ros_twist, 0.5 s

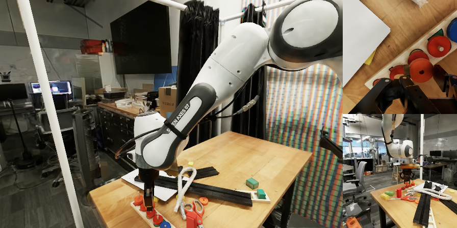R 570 193 60, 0 0 -100, -77 63 0, 36. Camera 127 479 530, 72 -65 -24, -68 -73 -3

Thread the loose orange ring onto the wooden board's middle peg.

twist: {linear: {x: 0.001, y: -0.001, z: -0.007}, angular: {x: 0.00, y: 0.00, z: 0.00}}
gripper: {position: 0.000}
